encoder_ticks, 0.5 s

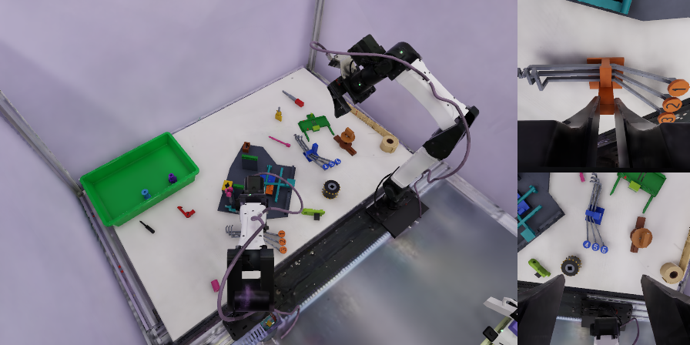R joints 9 80 102 -81 1 2, 275 -265 305, 50 7 -86, 11 -99 -1, 87. L joints -37 76 45 -43 -1 -3, 187 168 65, 23 -15 -96, -55 -83 0, 17. Camera -167 411 1055, 45 -33 -83, -60 -80 0
2147,2954,3212,1124,2064,2073,87,1627,2910,2565,1554,2033,2016,17

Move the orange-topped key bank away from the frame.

2147,2954,3212,1124,2064,2073,87,1624,2897,2605,1499,2034,2018,0
